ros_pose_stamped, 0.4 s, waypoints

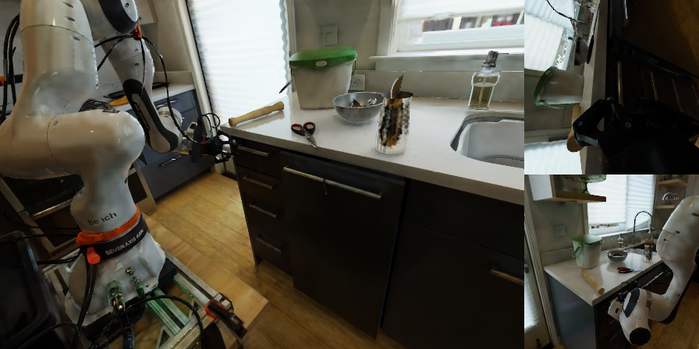R 532 178 -60, 72 -61 -33, -42 0 -91, 39. Camera -81 -571 368, 60 62 -50, 66 -74 -13
pose: {position: {x: 0.5324, y: 0.1779, z: -0.0601}, orientation: {x: -0.438, y: 0.687, z: -0.555, w: 0.168}}
gripper: {position: 0.0386}

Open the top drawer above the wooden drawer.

pose: {position: {x: 0.5755, y: 0.1410, z: -0.0802}, orientation: {x: -0.439, y: 0.687, z: -0.554, w: 0.169}}
gripper: {position: 0.0379}
